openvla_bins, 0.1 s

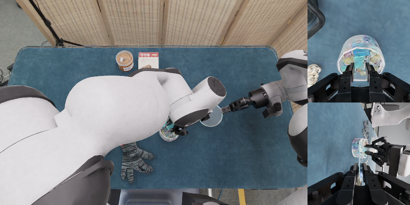R 301 31 784, -90 35 25, -35 -24 -91, 10. L 76 102 803, -32 45 83, 35 87 -34, 23. Camera 858, 0 -35 -94

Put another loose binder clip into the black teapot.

128 128 128 128 128 128 0 128 128 128 128 128 128 62
